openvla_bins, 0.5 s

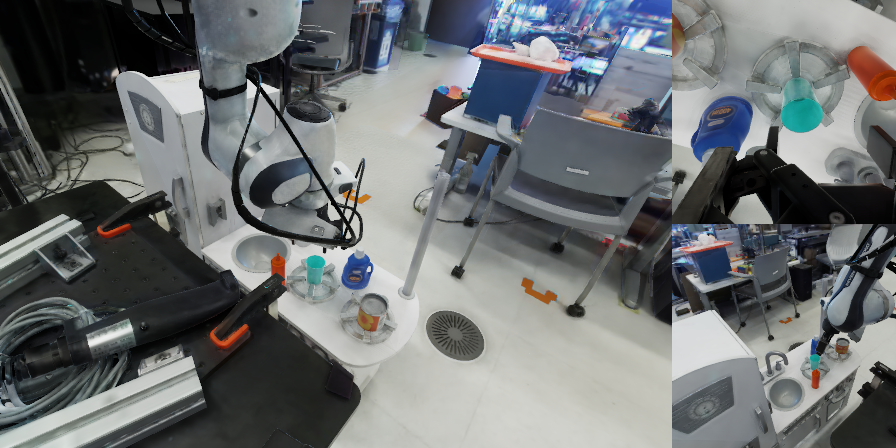R -58 47 770, -6 63 77, -96 -26 14, 70. Camera 675, 10 -78 -61

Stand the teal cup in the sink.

128 131 132 127 127 127 203
